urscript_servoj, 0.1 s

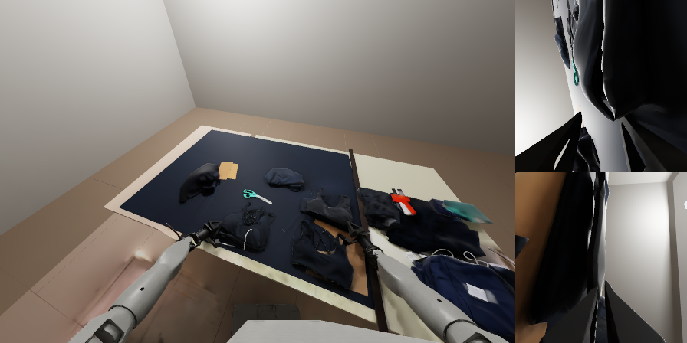R joints 3 -43 26 56 51 16 -40, 529 -488 70, 96 24 -11, 11 2 99, 9. L joints 1 40 -31 -66 -67 -26 -15, 533 303 32, 68 -59 -44, -34 29 -90, 49. Torso joints -30. Base. Camera 158 61 913, 69 0 -72, 0 -100 0
servoj([0.0518, -0.7469, 0.4545, 0.9753, 0.8957, 0.2833, -0.7007]) # right
rq_move(231) # right
servoj([0.0242, 0.6958, -0.5352, -1.1539, -1.1749, -0.4585, -0.2670]) # left
rq_move(117) # left
set_torso([-0.030])
set_base([0.000, 0.000, 0.0000])

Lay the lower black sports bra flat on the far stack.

servoj([0.0407, -0.7422, 0.4593, 0.9542, 0.9029, 0.2858, -0.6974]) # right
rq_move(255) # right
servoj([0.0166, 0.7030, -0.5327, -1.1568, -1.1741, -0.4585, -0.2728]) # left
rq_move(113) # left
set_base([0.000, 0.000, -0.0003])
